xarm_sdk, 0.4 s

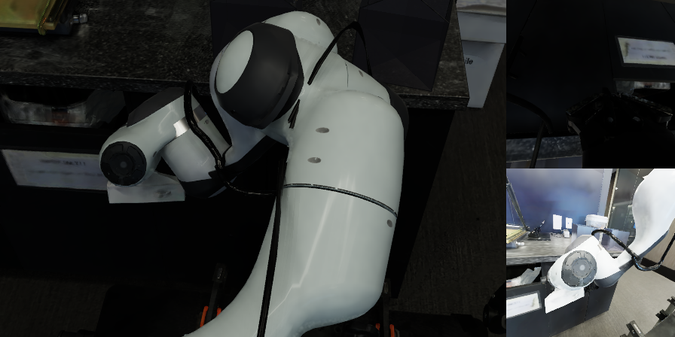R 667 340 261, 75 15 -65, -20 98 0, 0. Camera -194 -9 1245, 63 11 -77, 15 -99 -1
arm.set_servo_cartesian([667.3, 340.3, 260.6, 179.7, 49.5, -168.9])
arm.set_gripper_position(4)

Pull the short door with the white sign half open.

arm.set_servo_cartesian([667.9, 410.0, 250.5, 180.7, 49.8, -165.9])
arm.set_gripper_position(0)
